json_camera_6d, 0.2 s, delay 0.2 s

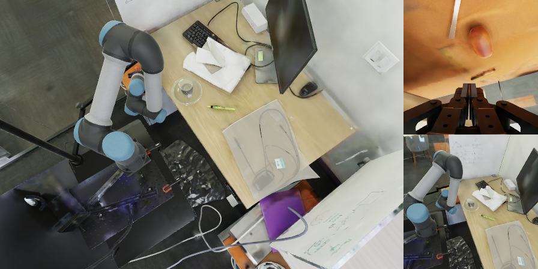R -364 -368 1507, -15 -48 86, -99 7 -13, 1. Camera 1309, 0 -31 -95
{"arm": {"position": [-0.364, -0.368, 1.507], "rotation": [-0.001, 0.872, 0.490, -0.988, 0.075, -0.134], "gripper": 0.001}}

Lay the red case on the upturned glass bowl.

{"arm": {"position": [-0.377, -0.358, 1.521], "rotation": [0.032, 0.900, 0.434, -0.988, 0.094, -0.123], "gripper": 0.031}}
